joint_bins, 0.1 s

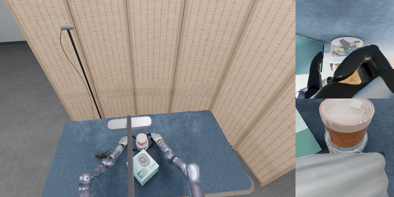R joints 62 -111 46 -34 -41 8 -26, 579 -31 50, -5 79 -62, 100 6 0, 97, tips -16 71 140, -22 152 145, -31 82 98, -43 82 79, -60 84 69. L joints -59 -106 -35 -43 80 16 -17, 569 86 48, 4 -78 -62, 100 6 0, 96, tips 1 65 145, 7 147 154, 20 80 97, 33 81 78, 48 86 68. Camera -64 -26 1221, 71 -1 -71, -4 -100 -2

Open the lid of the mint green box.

126 129 129 127 127 128 128 255 128 128 128 128 128 128 128 128 128 128 128 128 128 128 128 131 131 128 124 127 129 130 254 128 128 128 128 128 128 128 128 128 128 128 128 128 128 128
